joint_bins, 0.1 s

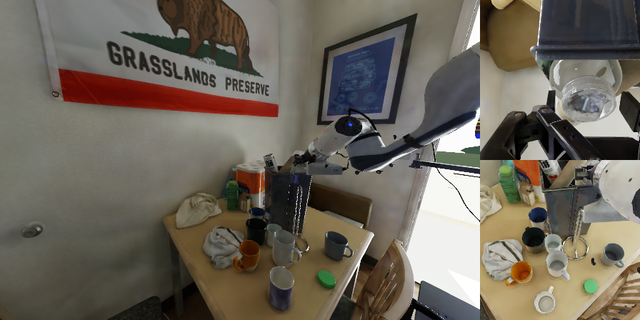R joints -53 -5 42 -128 -82 161 97, 646 -142 395, 66 -51 -55, 60 80 0, 68. Camera 255 565 571, 77 -60 -21, -61 -79 2

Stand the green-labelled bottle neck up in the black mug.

128 128 128 128 128 128 128 197
